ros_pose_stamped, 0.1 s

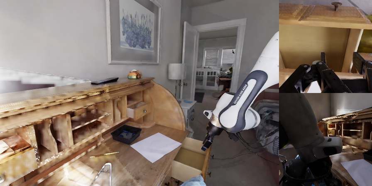R 467 -68 67, 32 1 -95, -33 94 -10, 52. Camera 165 670 537, 75 -63 -21, -64 -77 -1
pose: {position: {x: 0.4669, y: -0.0684, z: 0.0670}, orientation: {x: -0.171, y: 0.972, z: -0.021, w: 0.159}}
gripper: {position: 0.0523}

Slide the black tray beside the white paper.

pose: {position: {x: 0.5244, y: -0.0258, z: 0.0970}, orientation: {x: -0.166, y: 0.971, z: -0.024, w: 0.171}}
gripper: {position: 0.0515}
